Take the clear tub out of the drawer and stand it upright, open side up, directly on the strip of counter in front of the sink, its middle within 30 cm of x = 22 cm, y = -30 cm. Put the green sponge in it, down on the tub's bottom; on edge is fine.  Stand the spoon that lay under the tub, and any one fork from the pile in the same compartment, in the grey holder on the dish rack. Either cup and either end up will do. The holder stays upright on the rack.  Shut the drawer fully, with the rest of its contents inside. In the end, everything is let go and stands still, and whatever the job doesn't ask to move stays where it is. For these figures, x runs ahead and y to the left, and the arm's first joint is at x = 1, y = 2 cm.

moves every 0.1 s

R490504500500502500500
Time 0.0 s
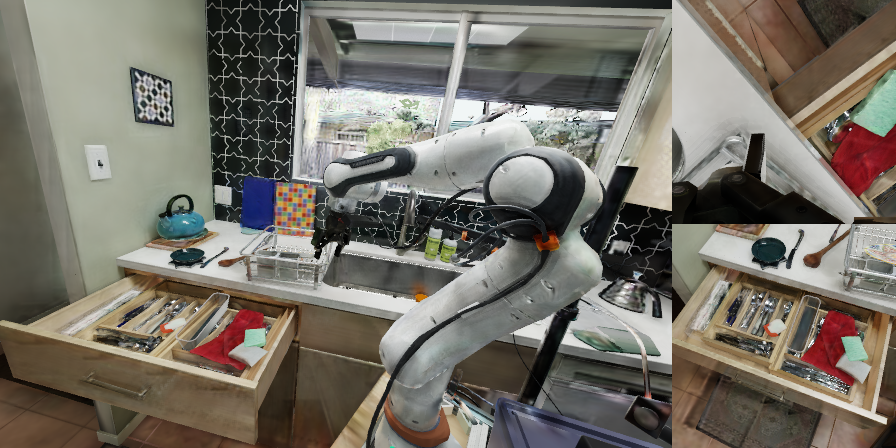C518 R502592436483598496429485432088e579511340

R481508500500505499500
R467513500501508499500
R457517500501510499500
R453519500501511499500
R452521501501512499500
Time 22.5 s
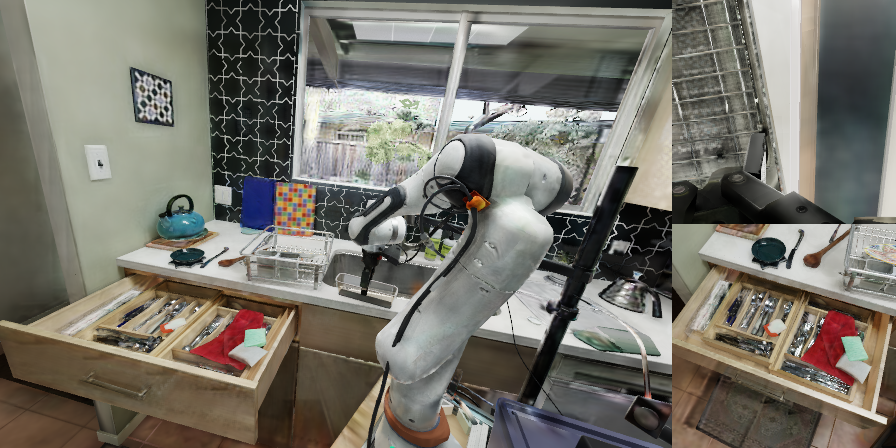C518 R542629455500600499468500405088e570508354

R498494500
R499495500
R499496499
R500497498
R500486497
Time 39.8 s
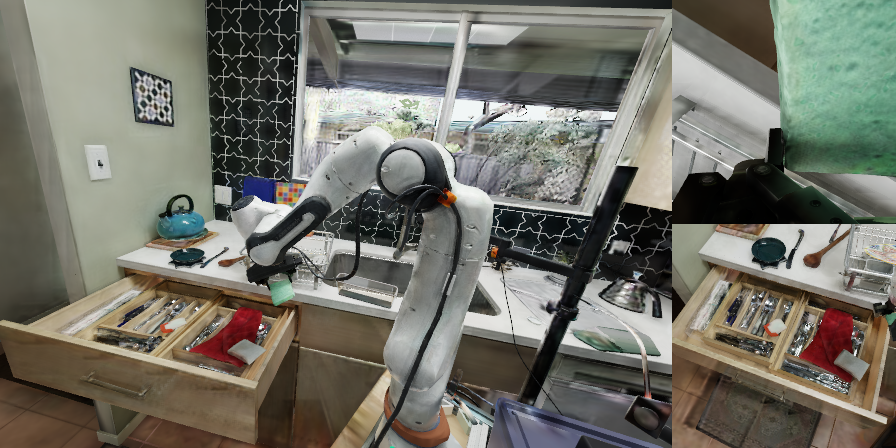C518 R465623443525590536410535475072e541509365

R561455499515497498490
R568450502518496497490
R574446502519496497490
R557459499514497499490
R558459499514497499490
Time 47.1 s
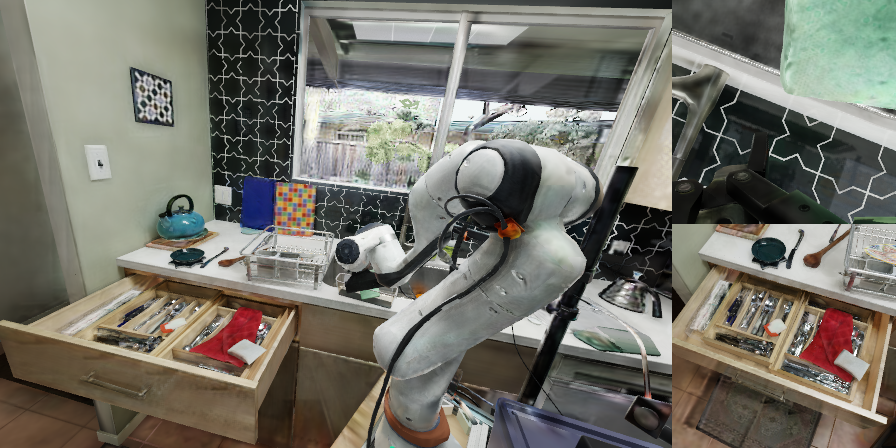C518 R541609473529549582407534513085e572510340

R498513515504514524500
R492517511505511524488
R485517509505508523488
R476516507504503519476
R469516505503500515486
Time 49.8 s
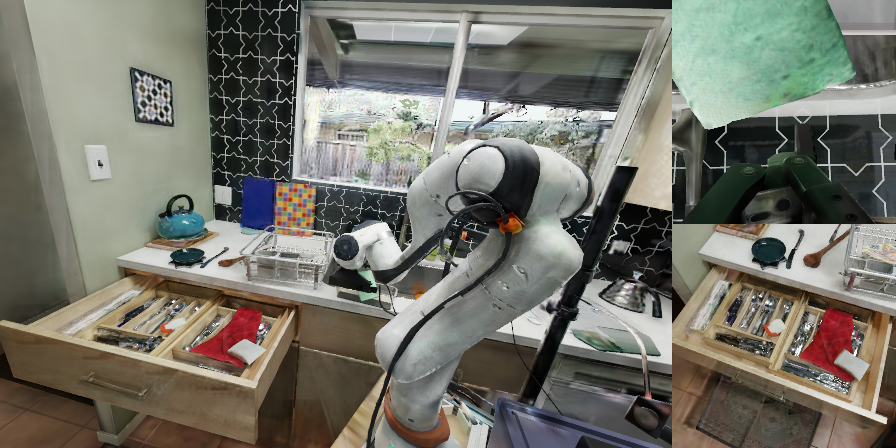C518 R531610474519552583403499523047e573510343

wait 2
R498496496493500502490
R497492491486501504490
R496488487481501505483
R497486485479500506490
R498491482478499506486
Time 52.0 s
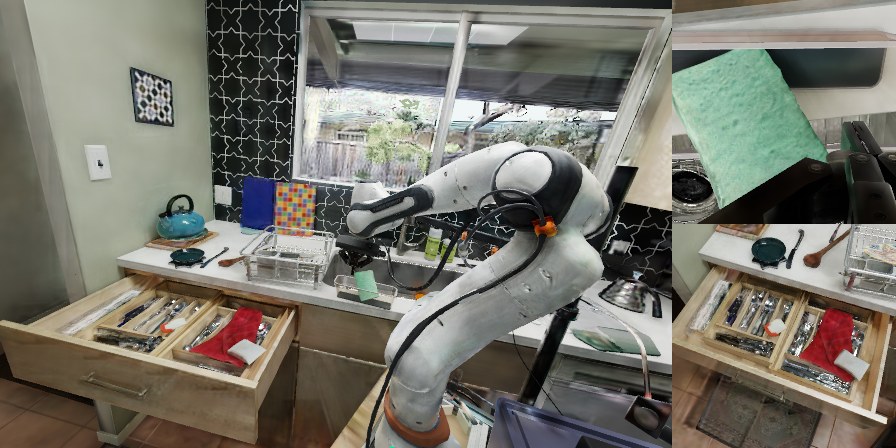C518 R528612456499598517404495526000e588514346

R501509491492501496500
R502508491493501496500
R502508491494501496500
R502507491494501496500
R502507492494500496500
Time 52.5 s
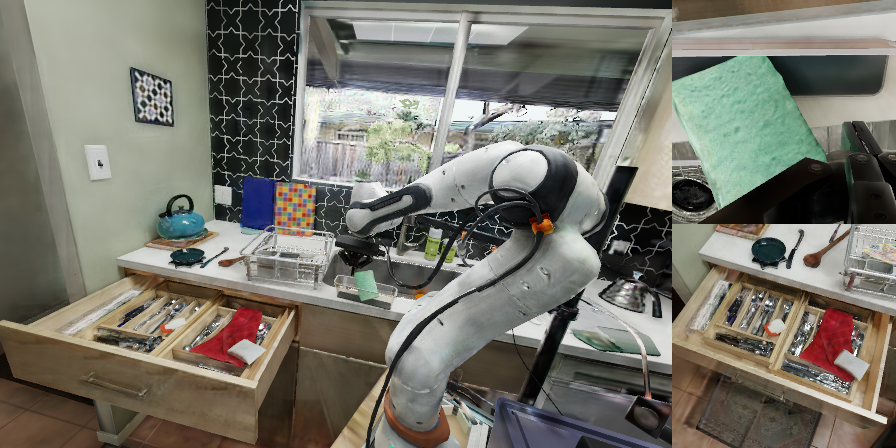C518 R528613455500599514403496526000e588513348

R501506493495501496500
R501505496497501497500
R501503499
hold
hold
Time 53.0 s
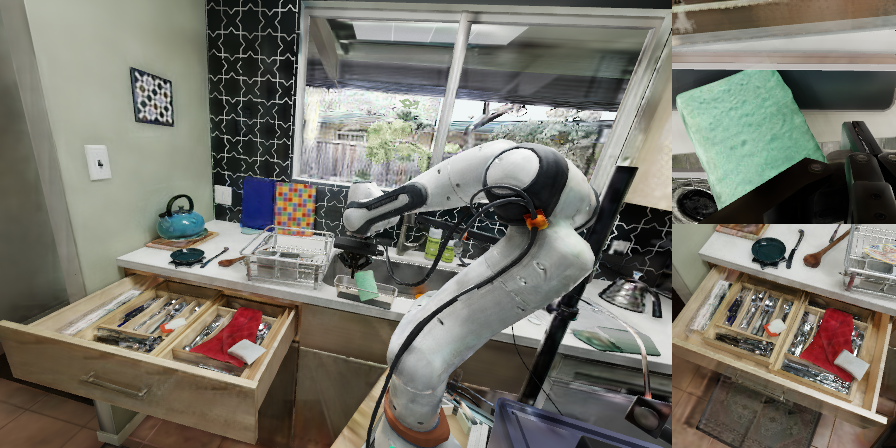C518 R528614454503599510403501526000e587513350

hold
hold
hold
R501511498498500501500
R503522498496500502500
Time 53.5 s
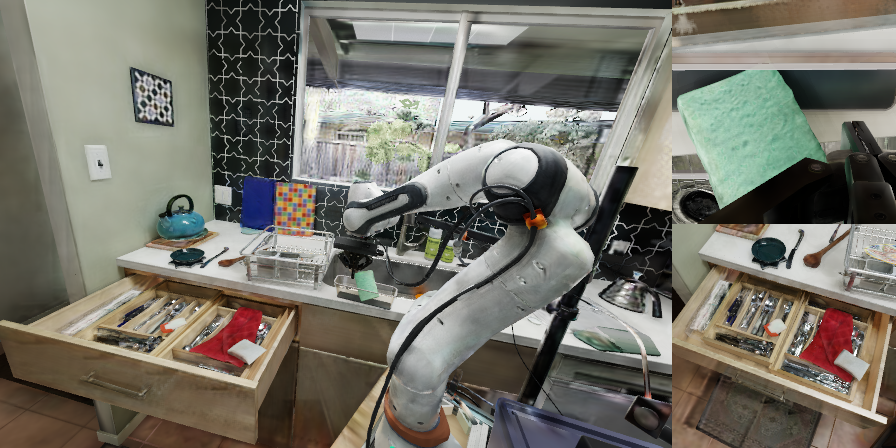C518 R528615454503600509404501527000e586512351

R504533497494500502500
R503541497494499503500
R502541499497498503500
R503538499499498502500
R506530498
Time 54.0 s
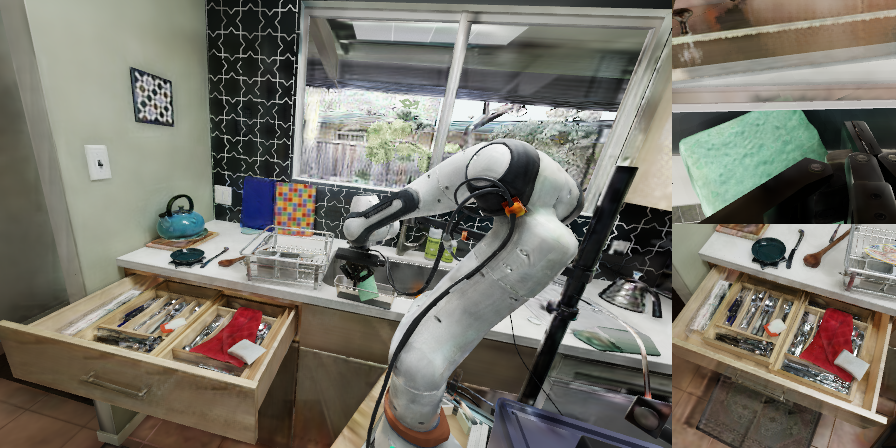C518 R531627452503600502404502529000e583511355

R509524497501498502500
R514515496502498502500
R518509496502497502500
R522505496503497502500
R523503495504497502500
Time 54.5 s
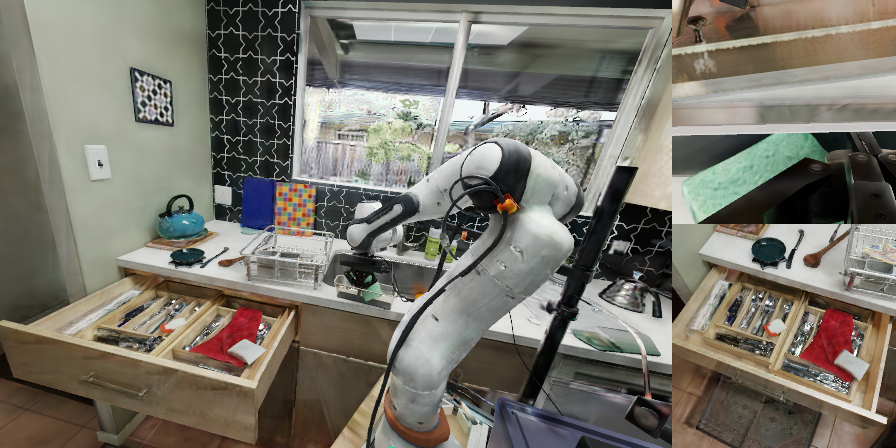C518 R536631451503600500405503530000e582511356

R523502493504497503500
R523501492504497503500
R513497494504496503500
R504493496504496503500
R499483498503496502500
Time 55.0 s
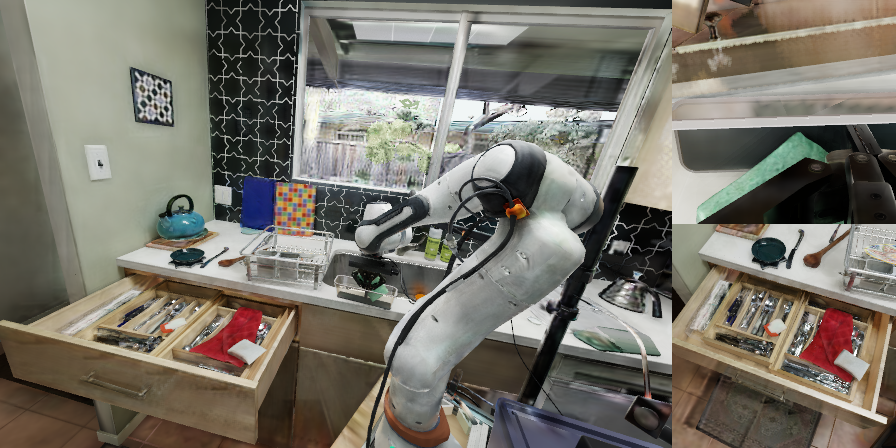C518 R542631450502600501405501530000e585512351

R498475498503496501500
R500462498502497500500
R502452499502497500500
R517456497502498498500
R531464494501499497500
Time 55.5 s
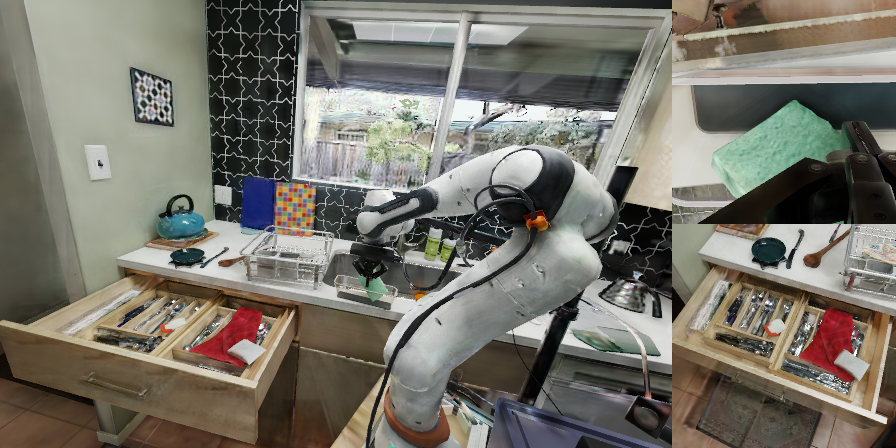C518 R543619450503600502404502529000e589514346

R532477493500499497500
R538487492500498495500
R539492493500497493500
R539495493500497492500
R533496495501497493500
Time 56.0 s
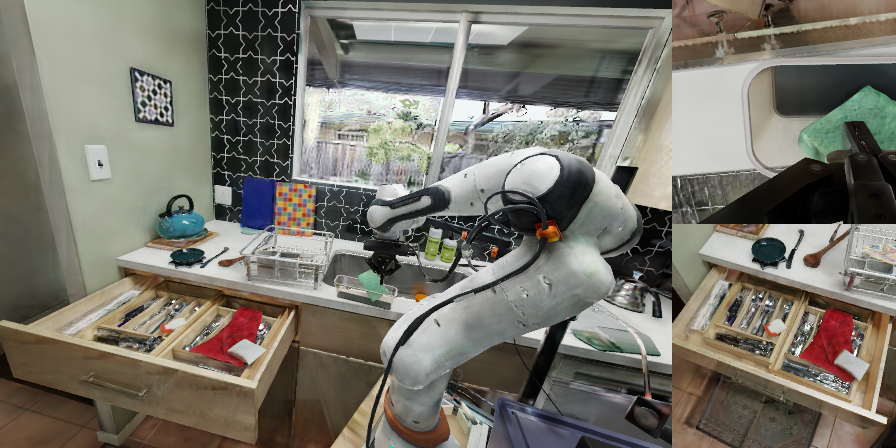C518 R555615448508600499405508530000e591516341

R529495496501497494500
R525495496501497495500
R523495496501497495500
R520495497501497496500
R518496498502497496500
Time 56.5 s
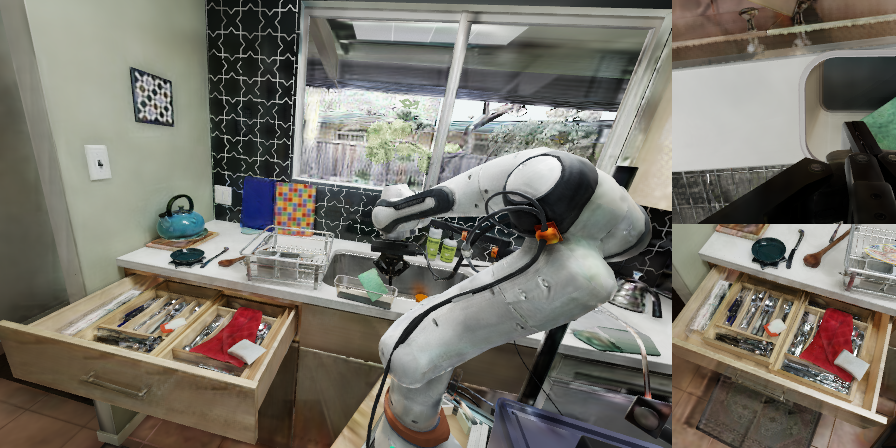C518 R562614447512599497405512530000e591516339

R517496498502497496500
R517496498502497496500
R516496497501497496500
R514496498501497497500
R511496498502497497500
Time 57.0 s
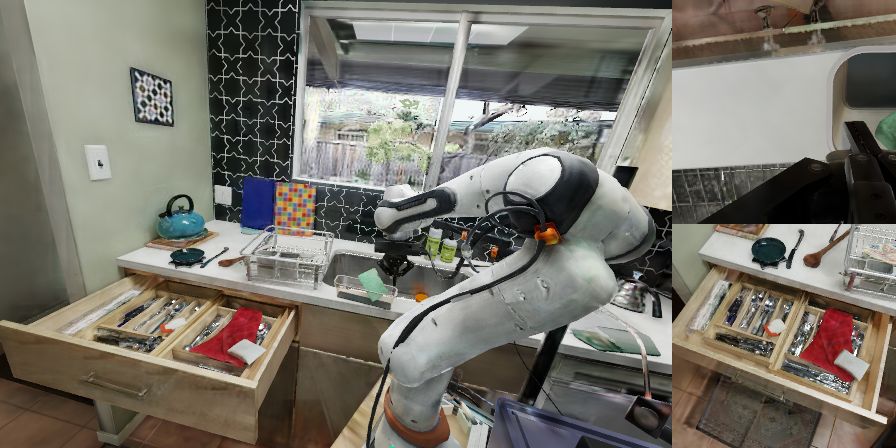C518 R565614446514599497406514530000e591516338

R509496499502496498500
R508496499502496498500
R507497499502497498500
R507497499502497498500
R505498499502497498500
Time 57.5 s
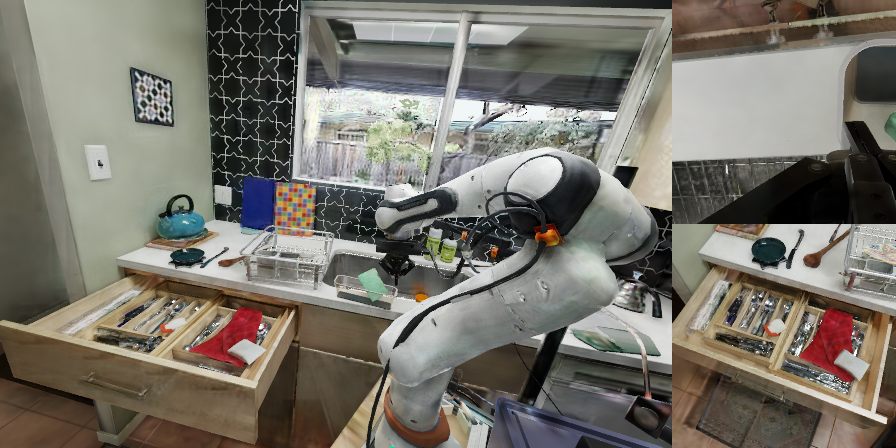C518 R567613447515599498405515529000e591517337

R502499498
R500501497
R499502498
R499502499
hold
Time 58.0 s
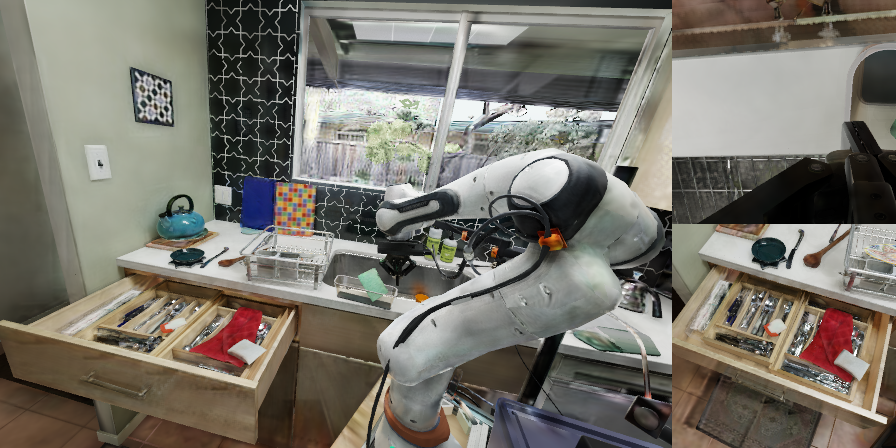C518 R567613446516599499405516527000e591517335

hold
hold
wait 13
R496499510
R492498520
R486496531
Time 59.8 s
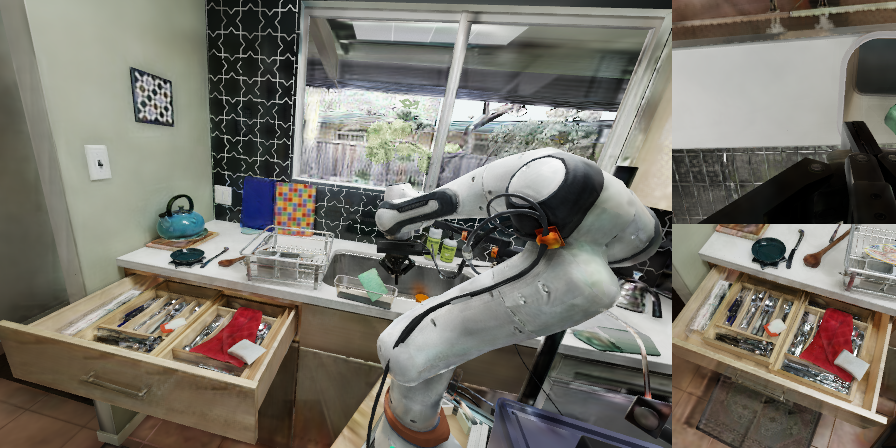C518 R567613448516599501405515527000e590516337

R481495538
R476496537
R474498533497501500500
R472499525497501500500
R471500519497501501500
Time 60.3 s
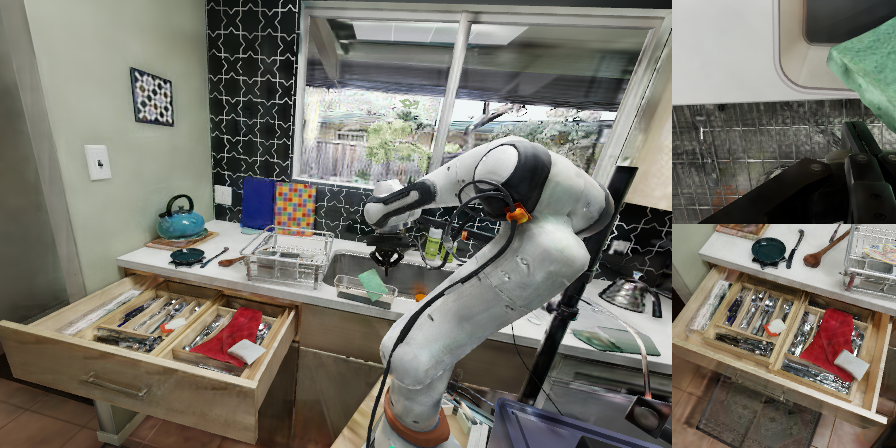C518 R559612459517599501405516526000e583512348

R472500513
R473500510
R474501507
R473501506
R472502504
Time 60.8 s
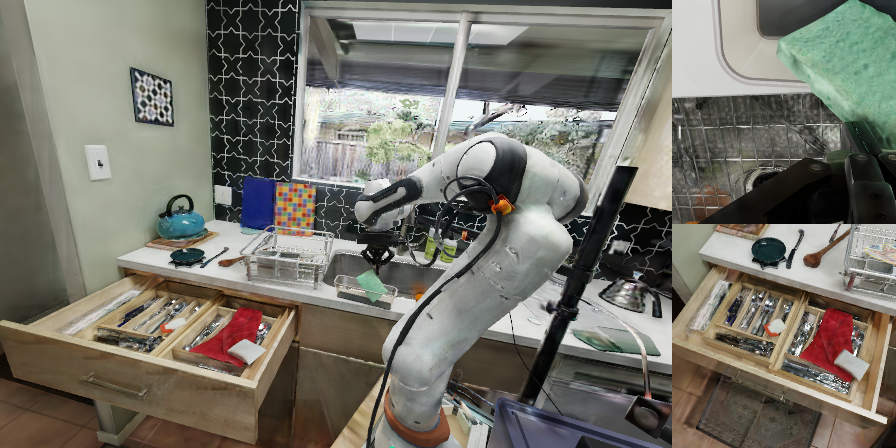C518 R551612462516599500405516526000e579510354

R472503502
R471505501
R472506500
R472506499
R472506498
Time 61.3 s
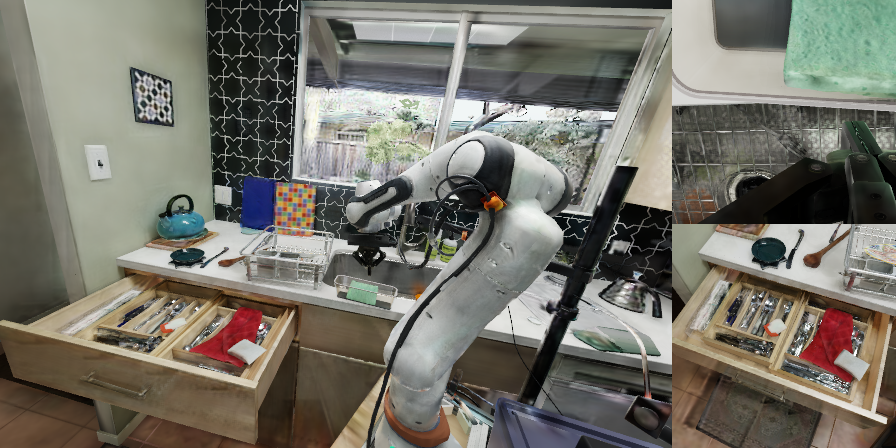C518 R544615462516599500405516526000e576509356

R472504497
R473503497
R473493494
R474484491
R473474487
